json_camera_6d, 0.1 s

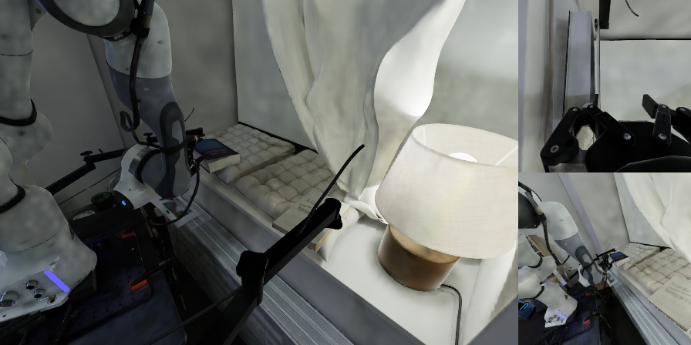R -220 -92 877, 41 -50 77, 1 -84 -55, 74. Camera 537, 0 -85 -52
{"arm": {"position": [-0.220, -0.092, 0.877], "rotation": [-0.912, -0.231, 0.339, 0.009, -0.837, -0.547], "gripper": 0.074}}

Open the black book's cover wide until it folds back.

{"arm": {"position": [-0.213, -0.120, 0.866], "rotation": [-0.920, -0.201, 0.338, -0.005, -0.853, -0.521], "gripper": 0.074}}
